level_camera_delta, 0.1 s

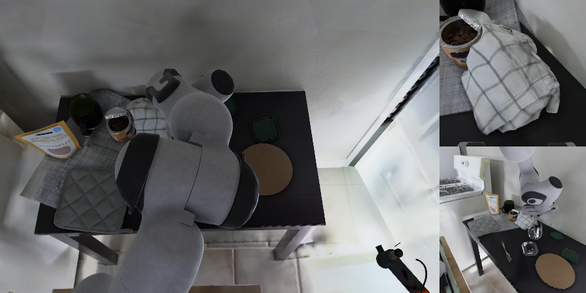R -121 983 600, -45 86 23, 50 3 87, 39. Camera 1126, 0 90 44, 100 0 0

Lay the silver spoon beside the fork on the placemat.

R500497497500500499501
